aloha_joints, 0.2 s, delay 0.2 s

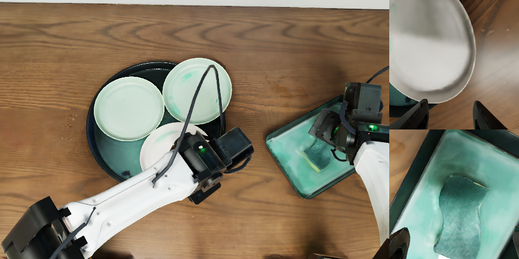R joints -8 82 53 -38 9 23, 318 -318 115, 36 -21 -91, -50 -86 0, 84. L joints -54 96 74 -66 -11 -1, 208 23 125, 18 10 -98, -76 -61 -20, 37. Camera 29 16 901, 35 0 -94, 2 -100 1
[-0.944, 1.674, 1.287, -1.150, -0.189, -0.025, 0.38, -0.131, 1.436, 0.927, -0.656, 0.159, 0.398, 0.88]

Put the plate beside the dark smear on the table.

[-0.957, 1.738, 1.292, -1.122, -0.157, 0.007, 0.37, -0.131, 1.436, 0.928, -0.656, 0.164, 0.398, 0.88]
